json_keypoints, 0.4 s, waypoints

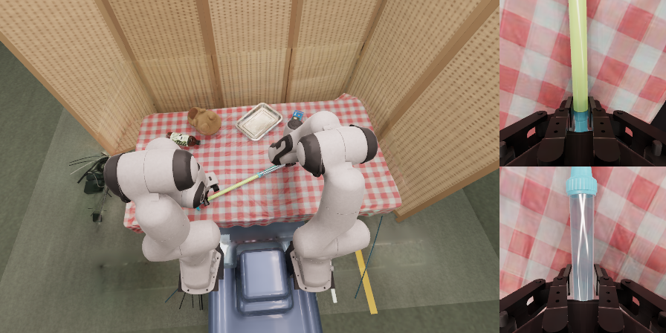R 478 -176 25, 0 1 -100, -91 -42 0, 25. L 270 248 21, -3 0 -100, -90 -43 2, 17. Camera -187 18 1212, 48 0 -88, -1 -100 -1
{"right": {"points": [477.6, -176.5, 145.3, 498.3, -166.0, 25.4, 457.3, -185.2, 25.2]}, "left": {"points": [272.7, 248.0, 140.6, 252.7, 239.9, 21.0, 286.5, 255.8, 20.2]}}

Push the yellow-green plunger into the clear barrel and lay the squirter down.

{"right": {"points": [478.4, -178.9, 188.3, 487.5, -174.3, 68.3, 469.2, -182.3, 68.3]}, "left": {"points": [295.5, 254.1, 187.6, 285.6, 249.5, 67.7, 303.9, 257.5, 67.5]}}
